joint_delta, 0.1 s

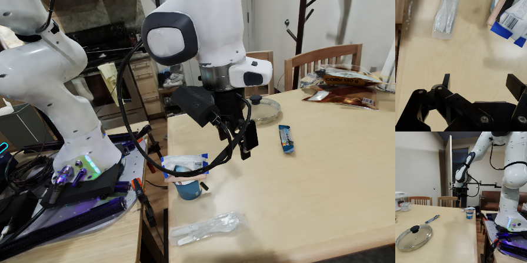R joints -19 3 -8 -145 4 151 -45, 417 -211 162, 4 0 -100, -27 96 -1, 88. Camera 316 -581 475, 5 84 -54, 97 -17 -17

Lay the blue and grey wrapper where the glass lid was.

R516547517552485479478501
